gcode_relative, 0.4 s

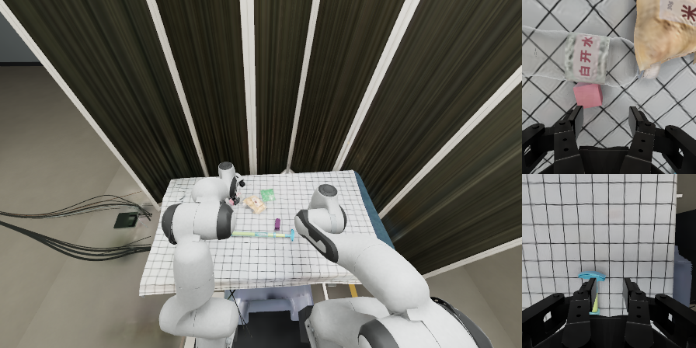R 365 -192 221, 0 1 -100, -100 2 0, 31. L 613 231 76, 0 0 -100, -71 -70 0, 50. Camera -53 49 1141, 64 0 -77, 1 -100 0

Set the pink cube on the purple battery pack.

T1 G91 G1 X-0.1 Y0.2 Z-0.3 A0.0 B0.0 C0.0 S31.1
T2 G91 G1 X12.5 Y6.7 Z0.3 A0.0 B0.1 C2.9 S50.2
